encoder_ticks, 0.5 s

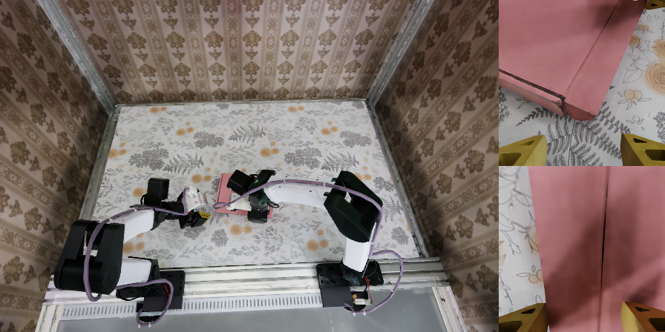R joints 55 107 70 -48 8 -27, 217 -35 38, 15 -2 -99, 98 -15 15, 41. L joints -9 77 20 -1 48 50, 222 146 50, 23 -79 -57, -96 -29 1, 39. Camera -146 25 935, 52 -3 -86, -5 -100 1
2677,3265,2839,1497,2138,1740,41,1950,2925,2275,2039,2592,2615,39

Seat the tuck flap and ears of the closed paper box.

2629,3305,2905,1415,2037,1679,40,1950,2925,2275,2039,2592,2615,40
